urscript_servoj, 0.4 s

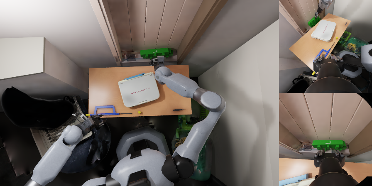R joints -140 -44 80 85 136 -8 34, 680 -328 25, 63 -13 -77, -21 -98 0, 32. L joints 90 28 -50 -126 -78 32 25, 363 138 138, 16 -48 -86, -94 -33 0, 33. Camera 284 -81 1363, 13 -4 -99, -31 -95 0
servoj([-2.4355, -0.7732, 1.3982, 1.4831, 2.3700, -0.1461, 0.5902]) # right
rq_move(163) # right
servoj([1.5761, 0.4918, -0.8800, -2.2067, -1.3642, 0.5508, 0.4340]) # left
rq_move(161) # left

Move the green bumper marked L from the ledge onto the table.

servoj([-2.5091, -0.8339, 1.3968, 1.3498, 2.3647, -0.1480, 0.5135]) # right
rq_move(162) # right
